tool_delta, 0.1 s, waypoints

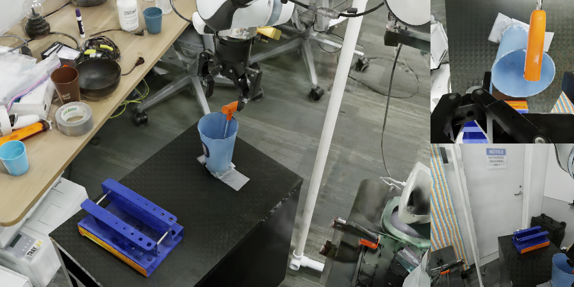R 20 804 882, -12 97 -19, 83 0 -56, 79. Camera 985, 0 73 69, 100 0 0

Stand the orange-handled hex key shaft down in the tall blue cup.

R491504458499500501510
